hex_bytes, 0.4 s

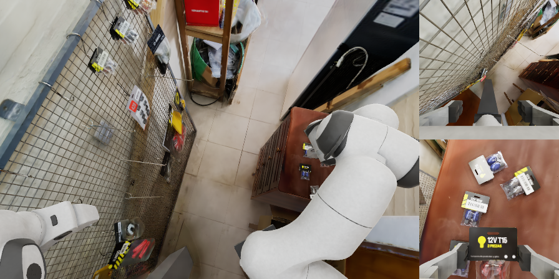R 549 1031 261, 0 100 1, 100 0 -5, 57. L -361 617 -44, 3 100 -4, 88 -1 47, 78. Camera 1108, 0 95 32, 100 0 0

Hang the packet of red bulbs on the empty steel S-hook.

8037FB800800800800492800800800800800800000
